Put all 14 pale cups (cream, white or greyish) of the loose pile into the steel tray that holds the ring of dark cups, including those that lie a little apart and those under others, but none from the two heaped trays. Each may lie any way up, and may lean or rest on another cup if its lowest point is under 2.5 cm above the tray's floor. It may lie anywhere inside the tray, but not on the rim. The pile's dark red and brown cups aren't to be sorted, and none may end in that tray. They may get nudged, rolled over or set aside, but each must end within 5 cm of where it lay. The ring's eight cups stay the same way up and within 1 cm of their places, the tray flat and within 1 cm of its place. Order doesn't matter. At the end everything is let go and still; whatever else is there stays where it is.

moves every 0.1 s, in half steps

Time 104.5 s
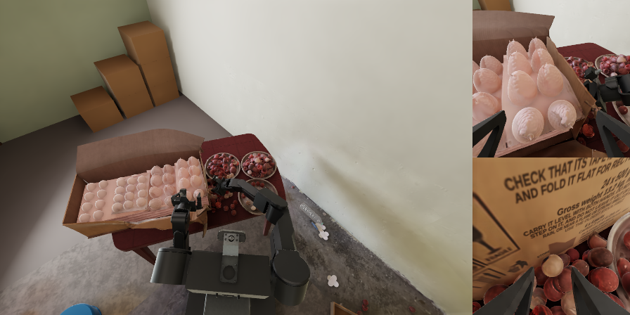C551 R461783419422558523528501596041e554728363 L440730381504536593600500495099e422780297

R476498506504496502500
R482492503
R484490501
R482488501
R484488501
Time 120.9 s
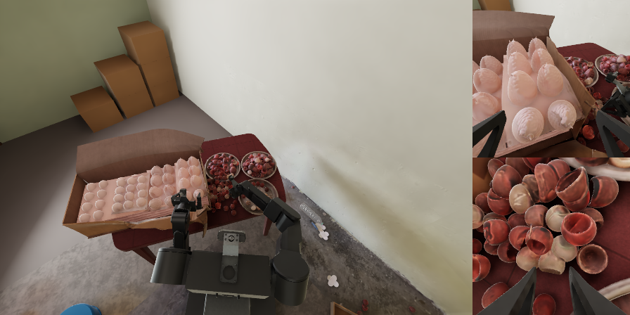C551 R493794414457588519574522564036e572739353 L440730381504536593600500495099e422780297

R496510500
R496510500
R496510502
R496510500
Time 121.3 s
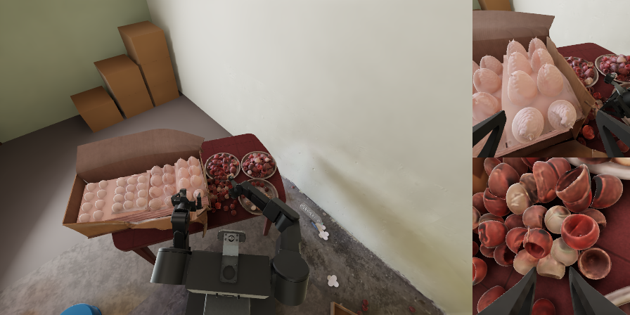C551 R493796414457588519574522564036e570739353 L440730381504536593600500495099e422780297

R498506500
R498504498
hold
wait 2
R498500498500500498495
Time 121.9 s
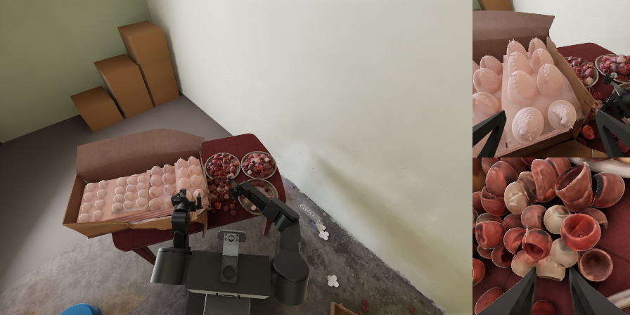C551 R493797414457588519574522564035e570740353 L440730381504536593600500495099e422780297

R498500498500500500495
R496498498500498500492
R500500498500500500492
R500498502500500500492
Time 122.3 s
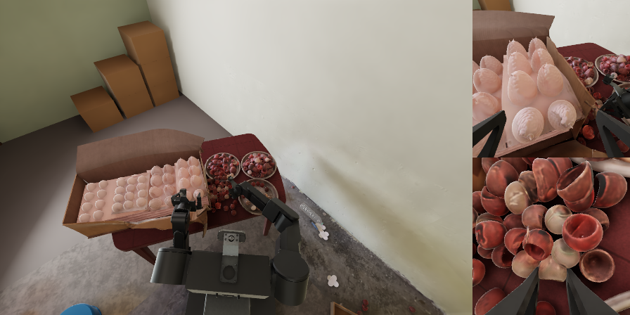C551 R492797414457588519574522564029e570740353 L440730381504536593600500495099e422780297

R500498500500500500495
R500498502500500500495
R500484506500500500506
R501470514
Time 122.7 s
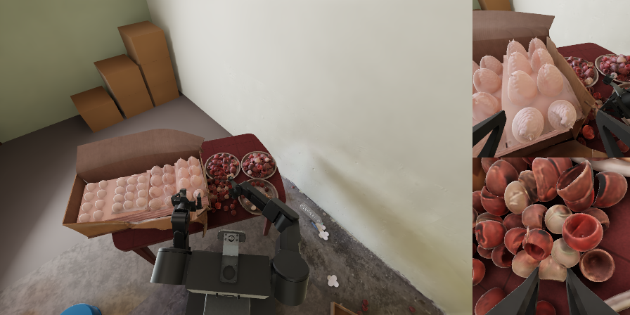C551 R492797414457589519574522564029e570739353 L440730381504536593600500495099e422780297

R509436513
R517406515
R511416517508498505500
R518448523508500503500
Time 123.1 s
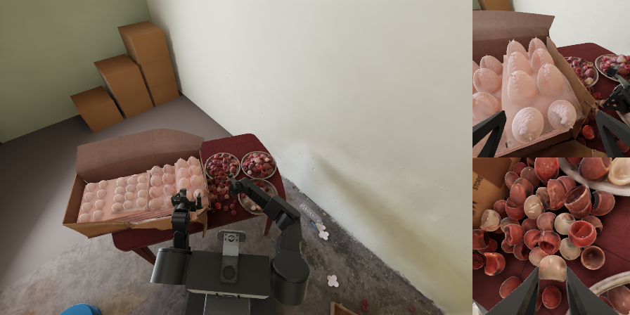C551 R492787414457589518573523565029e572737354 L440730381504536593600500495099e422780297

R521482513
R517488511
R519488511
R519488511
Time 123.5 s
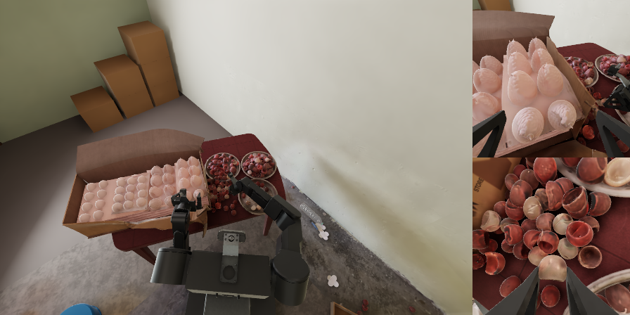C551 R493787414457588518573523564029e572736354 L440730381504536593600500495099e422780297

R515488511
R507488508
R500490504
R500496500
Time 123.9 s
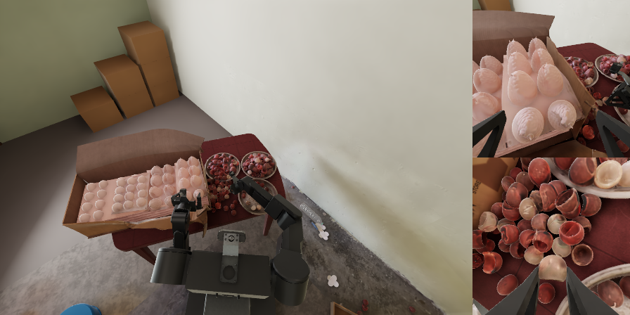C551 R494785415457588519574522564029e574735354 L440730381504536593600500495099e422780297

hold
hold
R529494490502502498500
R555488478
R566490473500504496500
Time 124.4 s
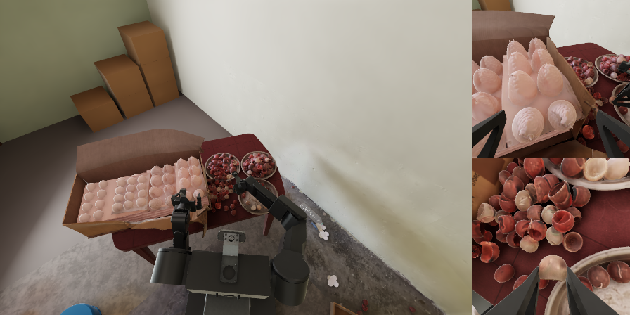C551 R502783414459589521575520563029e580734352 L440730381504536593600500495099e422780297

R564500469
R553508460498500500500
R557516456
R563518457498502498500
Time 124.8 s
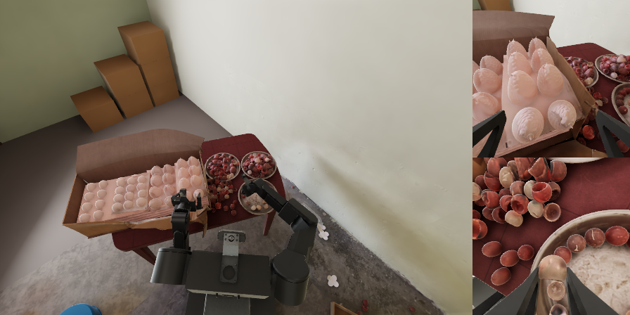C551 R515781409461589522576518562029e591734345 L440730381504536593600500495099e422780297

R565516461498504498500e551518450
R561514462e545516451
R552530466498502498500
R544542471
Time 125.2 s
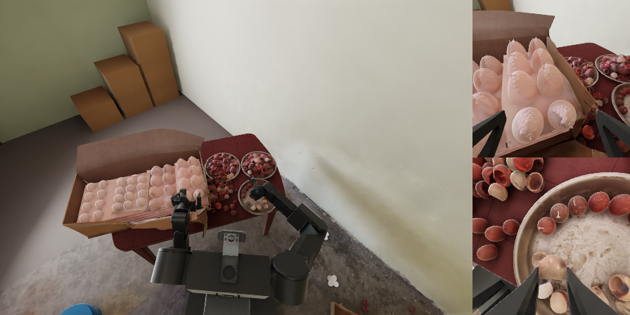C551 R526782404462590522577518561029e600734338 L440730381504536593600500495099e422780297

R534544476498502498500
R529542478
R515538483
R505538490
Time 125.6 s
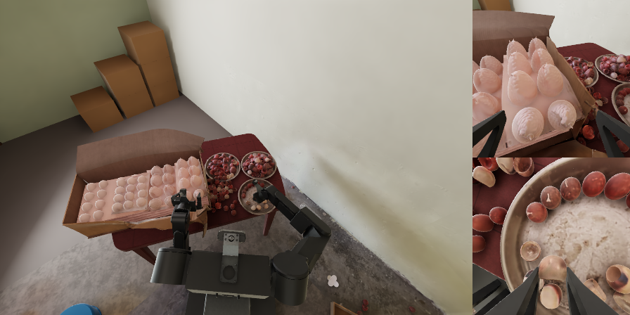C551 R531787402462590523578517561029e603735334 L440730381504536593600500495099e422780297

R501540490
R501540490
R503542492
R501542492
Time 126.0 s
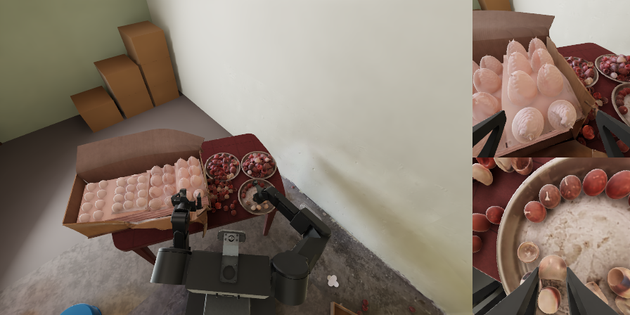C551 R531789402462589524577517561029e603736334 L440730381504536593600500495099e422780297

R501544490
R499540488
R497534488
R495528490
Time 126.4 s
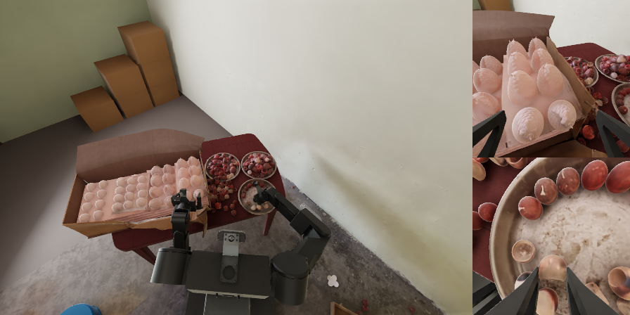C551 R532791402462590523578517560029e603736333 L440730381504536593600500495099e422780297

R495526492
R495526492
R495526490
R491520491
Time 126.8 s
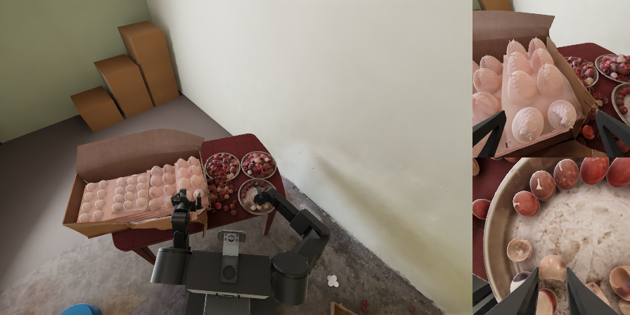C551 R533794401463590522578517560029e603737333 L440730381504536593600500495099e422780297

R490510495
R494502500
hold
hold
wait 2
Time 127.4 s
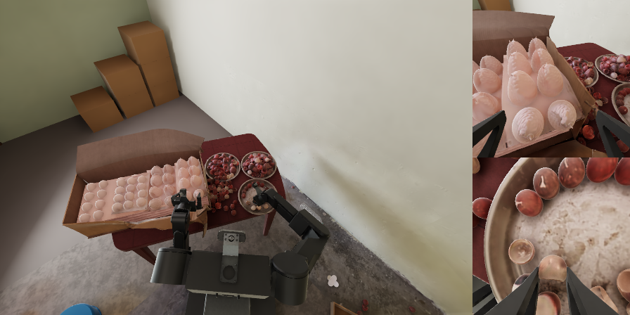C551 R532794401463590522578518560029e602738333 L440730381504536593600500495099e422780297

R498500500500500498514
R500500500500500498514
R498500498500500500509
hold
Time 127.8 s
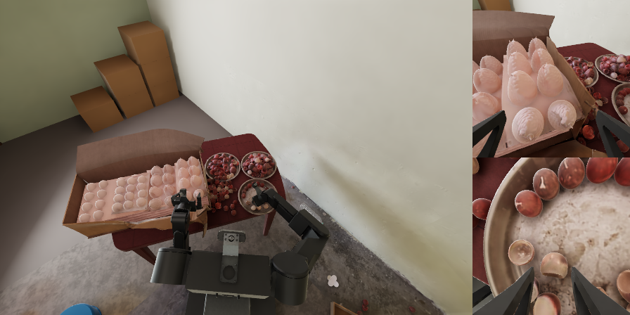C551 R532795401463590522578517560041e602738333 L440730381504536593600500495099e422780297

hold
hold
R504464504
R509430507
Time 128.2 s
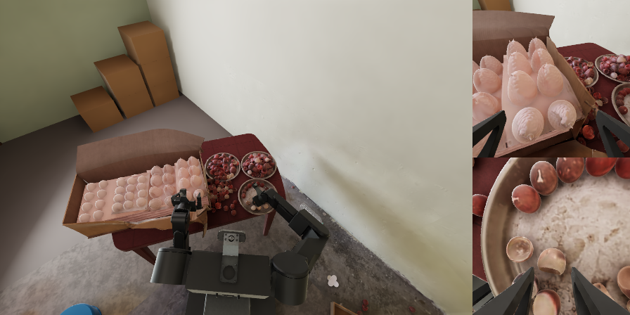C551 R532794399465592519579518559041e601738334 L440730381504536593600500495099e422780297

R475428518506496504500
R450438534512496503500
R434462525508496501500
R437474515506492504500
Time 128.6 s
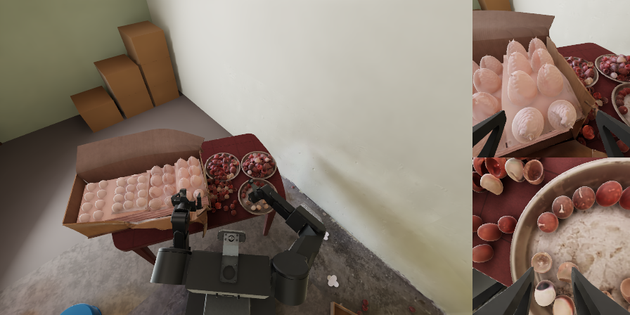C551 R523787402462590521577518561041e597737338 L440730381504536593600500495099e422780297

R443478516506492502500
R446480524506496500500e458510527
R424476525508494501500e444512534
R439480520504498506500
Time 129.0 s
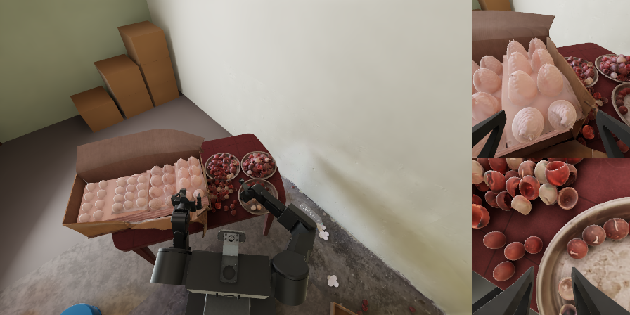C551 R509785403460589521573517566041e589740343 L440730381504536593600500495099e422780297

R455486521504498500500
R454486527506500498500
R438482526506496500500
R443480520506494502500
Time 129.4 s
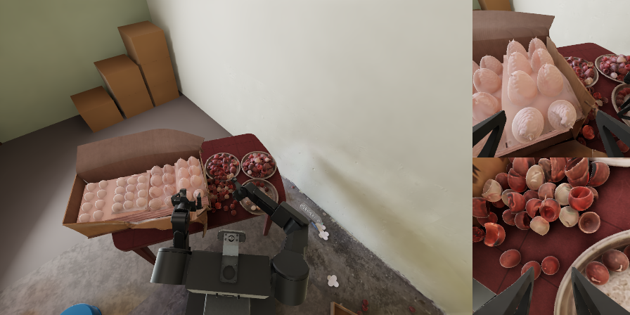C551 R498785405459589521572517567041e581741347 L440730381504536593600500495099e422780297

R466494522
R480504524
R479504520502500500500
R479500518
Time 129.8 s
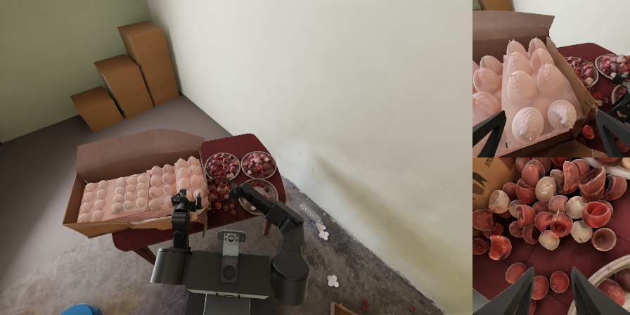C551 R493787406459589521571517568041e575742349 L440730381504536593600500495099e422780297

R487498517
R489498517504500498500
R489496517
R489494517
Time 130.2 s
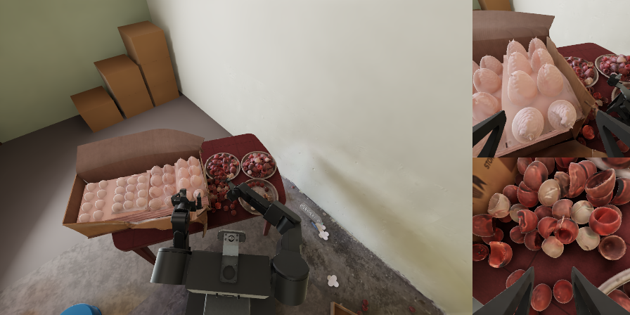C551 R490789407459589521571517568041e573742350 L440730381504536593600500495099e422780297

R489494517
R491492517504500500500
R497490514
R503488516
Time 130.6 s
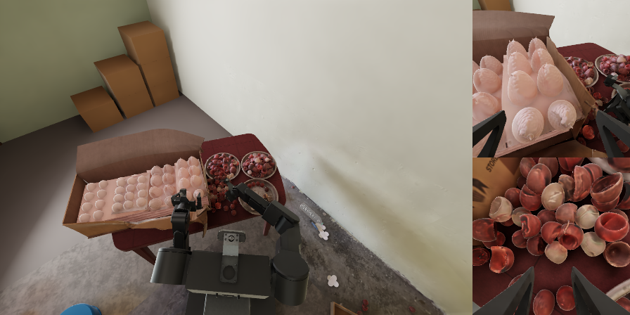C551 R488790407459589521571517568041e571742351 L440730381504536593600500495099e422780297

R503488516
R503488514
R503486514
R501488512
R501492508
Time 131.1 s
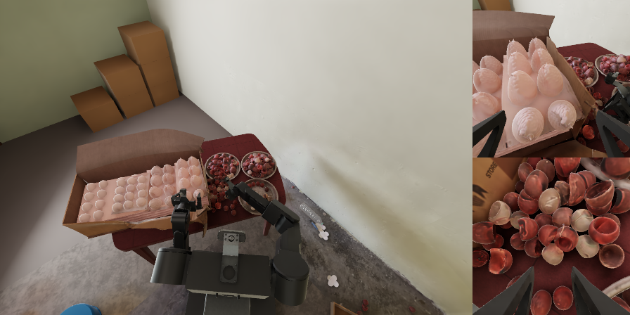C551 R488788409459588523571515568041e571742351 L440730381504536593600500495099e422780297

hold
hold
hold
R500506500502500500495
R498512498500500500495
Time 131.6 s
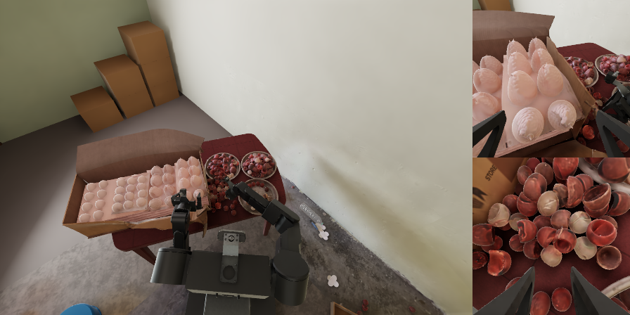C551 R488788409459588524571515569038e571742351 L440730381504536593600500495099e422780297

R498518494
R498516494
R497518492
R495522492
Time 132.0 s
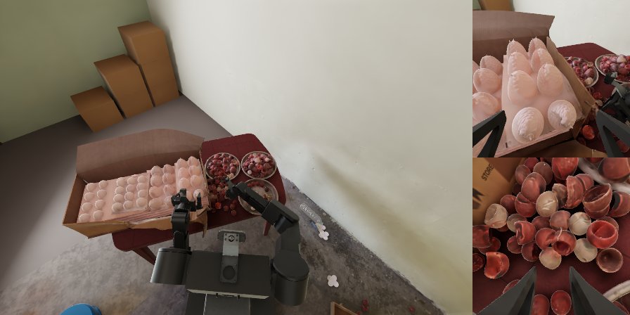C551 R488789410459588524571514569037e570742351 L440730381504536593600500495099e422780297

R495526492
R495528492
R497530490
R497532488
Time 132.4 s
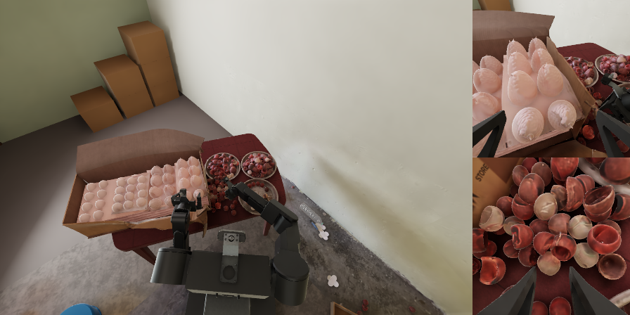C551 R487791411459588525571514569037e569742352 L440730381504536593600500495099e422780297

R497532486
R497530484
R497530484
R497530486
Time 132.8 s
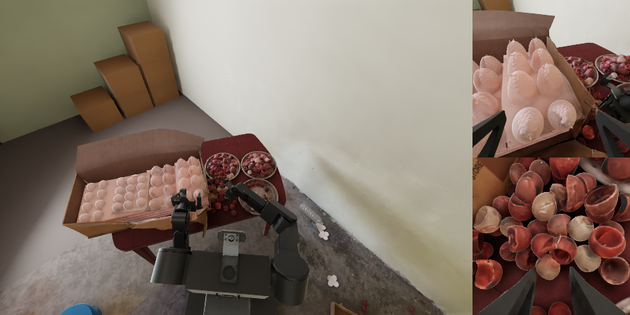C551 R487793411459588525571514569037e568742352 L440730381504536593600500495099e422780297

R497530486
R497530486
R497530486
R499528484
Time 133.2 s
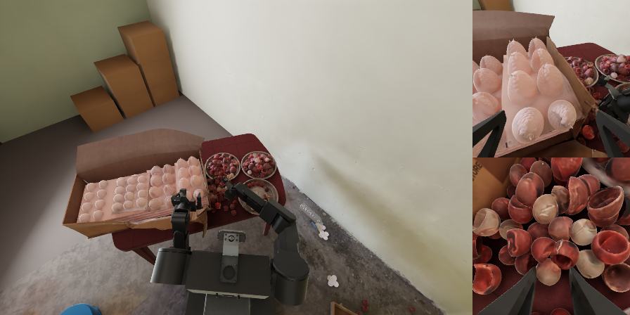C551 R486794412459588525571514569037e567742352 L440730381504536593600500495099e422780297

R503526484
R505526484
R505526484
R505526484
R505524486
R500500500500500500500
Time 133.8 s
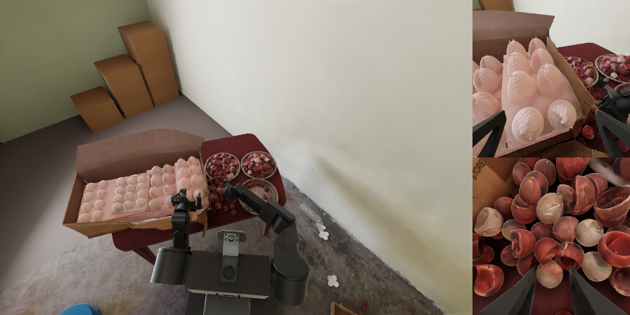C551 R485795411458587524570515569037e566743352 L440730381504536593600500495099e422780297

R500500500
hold
hold
hold
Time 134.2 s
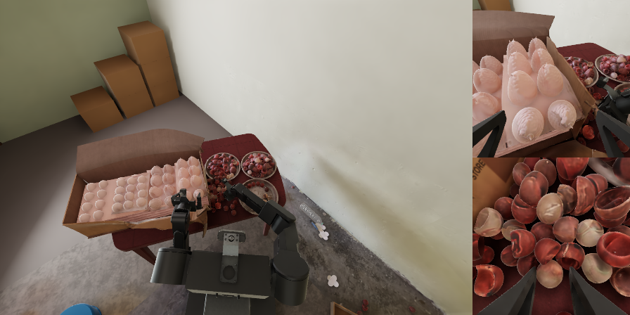C551 R484795411458587524571514569037e566743352 L440730381504536593600500495099e422780297

hold
hold
hold
hold
R500500498500500500495
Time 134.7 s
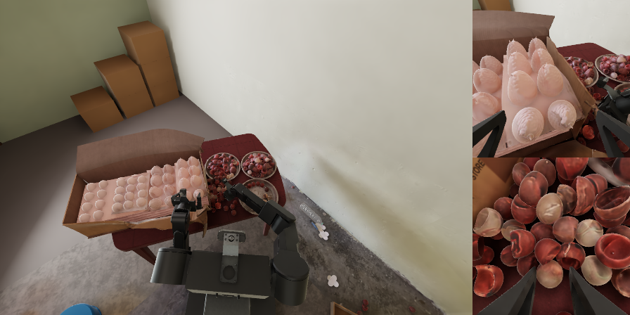C551 R484795411458587525571514569036e566743352 L440730381504536593600500495099e422780297

R500500498500500500495
R500500500500500500492
R502502500500500500492
R502502500500500500492
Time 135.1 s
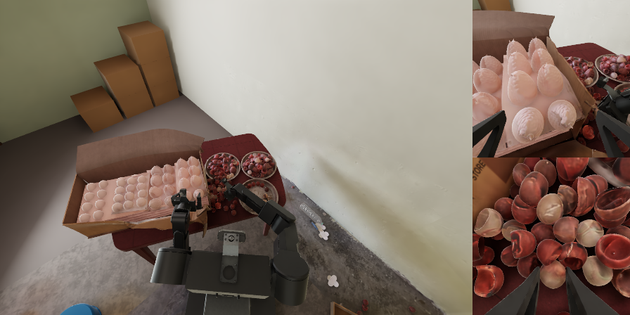C551 R484795411458587525571514569029e566743352 L440730381504536593600500495099e422780297

R502502500498500500492
R502502500498500500495
R502502500498500500495
R502488506500500500506
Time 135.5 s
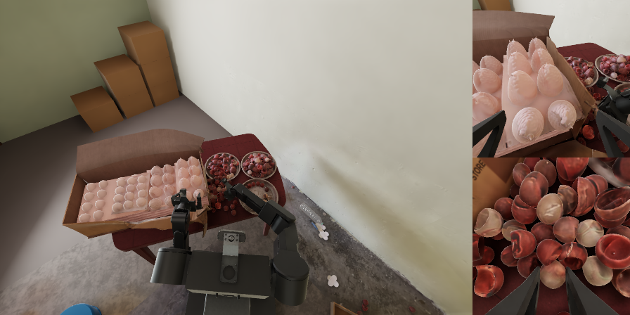C551 R484795411458587525571514569028e566743352 L440730381504536593600500495099e422780297

R503474512
R509442511
R515414511
R505420516506498506500
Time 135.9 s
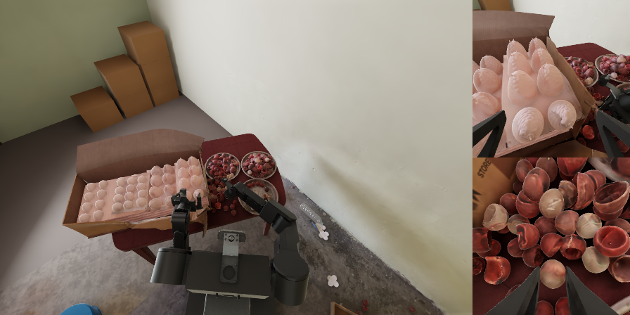C551 R486790410460589521571516569028e567742352 L440730381504536593600500495099e422780297

R506444522508498505500
R505470514
R505478510
R507478510
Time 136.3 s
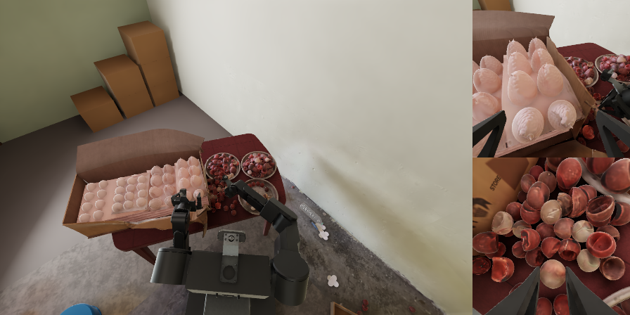C551 R486787411459588522571516569028e568740353 L440730381504536593600500495099e422780297

R507478510
R505478510
R501482508
R498490502
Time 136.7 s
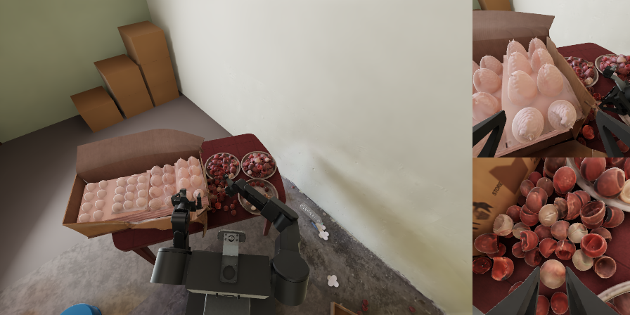C551 R487785412458588524571515569028e569739353 L440730381504536593600500495099e422780297

hold
hold
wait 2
R530498504500502498500
R559494510
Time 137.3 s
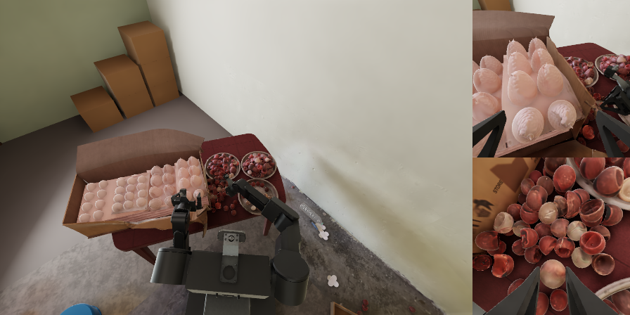C551 R489784412458588523570515570028e571739353 L440730381504536593600500495099e422780297

R581492516500506498500
R555494514500506498500
R545494509
R548496505500500500500
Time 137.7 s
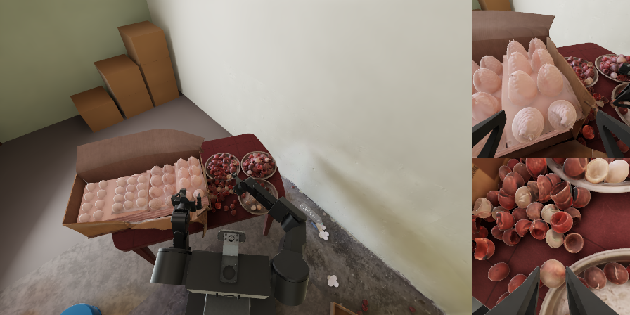C551 R501783414459588523571515568028e579737350 L440730381504536593600500495099e422780297

R573498513
R559500514500506498500
R553500514e523502486
R555500512500502498500e525500484
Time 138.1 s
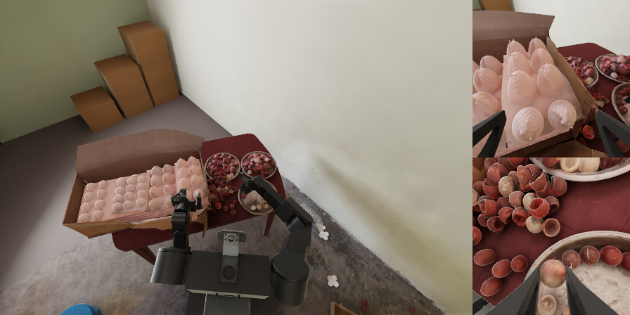C551 R512781416459588524572514568028e586736348 L440730381504536593600500495099e422780297

R577510513498508496500
R567520507496508496500
R563518508496508498500
R561516508
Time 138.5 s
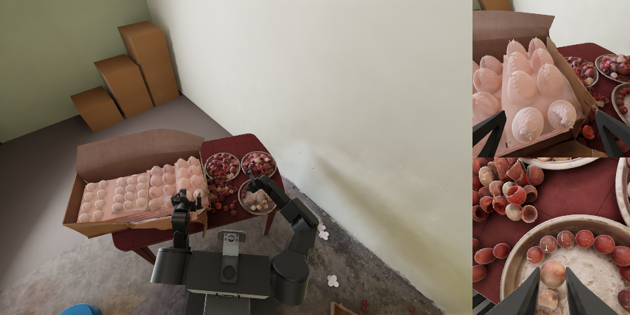C551 R523781417461589525573514567028e592734345 L440730381504536593600500495099e422780297

R581516510496506496500
R569516513496510494500
R553522512498508496500
R537526511
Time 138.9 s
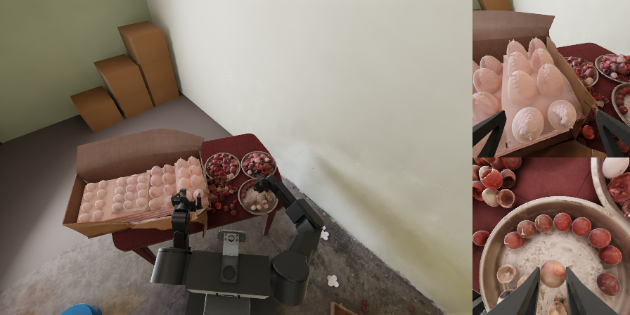C551 R533784419462589525574513566028e596732343 L440730381504536593600500495099e422780297

R545532509
R549532509496506496500
R540530505496506496500
R524522504498506498500e500510494
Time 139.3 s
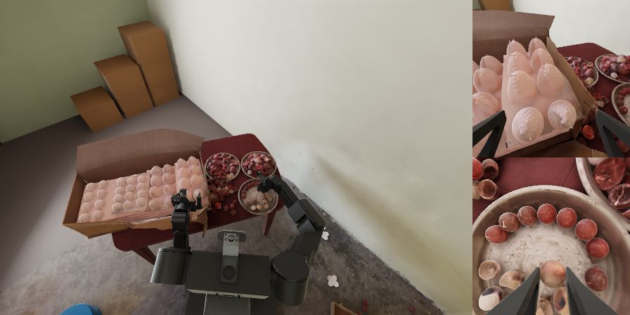C551 R539787420463589525575513565028e597732342 L440730381504536593600500495099e422780297

R516524501e496514494
R510530499
R505544492
R501548488494502498500
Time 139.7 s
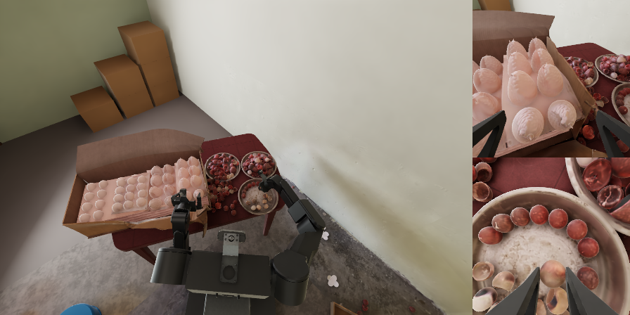C551 R541786422463589527576512564028e597732342 L440730381504536593600500495099e422780297

R499548488494500498500
R499546488
R495538488
R491534487
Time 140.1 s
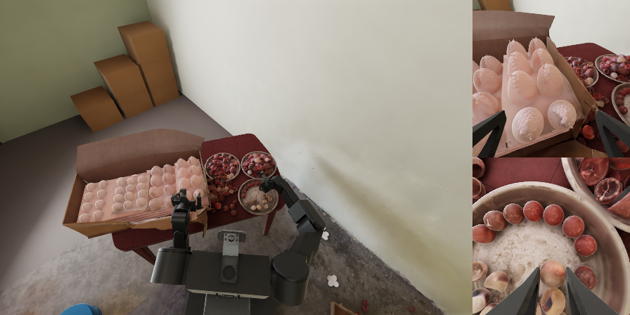C551 R543789422463589527576513563028e597733341 L440730381504536593600500495099e422780297

R489532487
R489532489
R489532489
R489532487
R487524489
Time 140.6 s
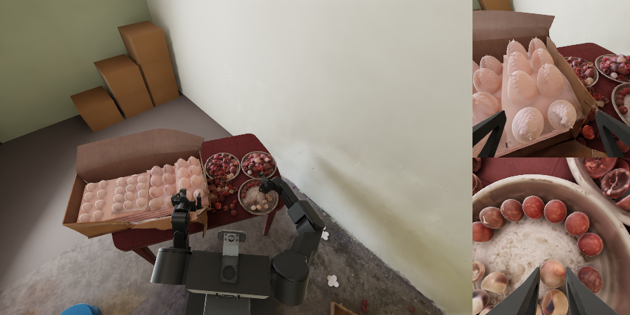C551 R542792421464590525576513563028e597734341 L440730381504536593600500495099e422780297

R492512495
hold
hold
hold
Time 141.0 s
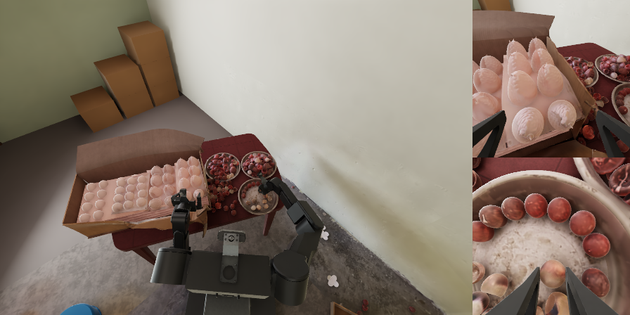C551 R542793420464590524576514563028e596734341 L440730381504536593600500495099e422780297

R500500500500500500514
R500500500500500500514
R500500500500500500509
hold
